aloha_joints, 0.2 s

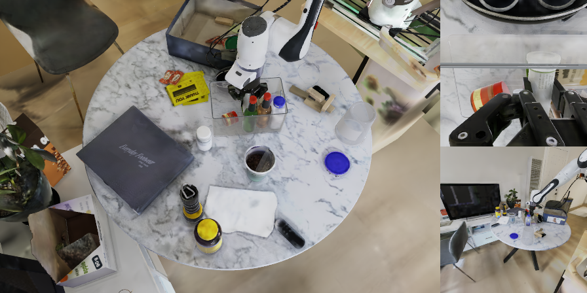R joints -32 49 26 -97 -28 144 -46, 664 -94 66, 4 4 -100, -79 61 -1, 27. Camera 1200 360 1094, -30 -33 -89, -74 67 0
[-0.566, 0.848, 0.457, -1.692, -0.485, 2.506, -0.795, 0.31]

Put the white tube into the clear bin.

[-0.518, 0.907, 0.422, -1.607, -0.508, 2.451, -0.793, 0.00]
